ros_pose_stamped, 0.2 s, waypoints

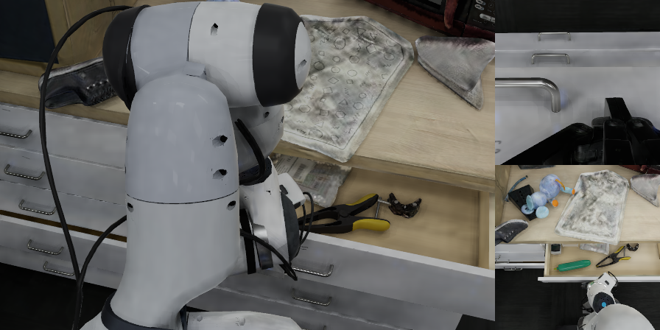R 447 4 -94, 26 -1 -97, 8 100 1, 1. Camera -282 -122 925, 68 14 -72, 20 -98 -1
pose: {position: {x: 0.4469, y: 0.0041, z: -0.0942}, orientation: {x: 0.040, y: 0.991, z: -0.002, w: 0.130}}
gripper: {position: 0.0006}

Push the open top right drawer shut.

pose: {position: {x: 0.5293, y: -0.0023, z: -0.1065}, orientation: {x: 0.032, y: 0.981, z: -0.007, w: 0.193}}
gripper: {position: 0.0000}
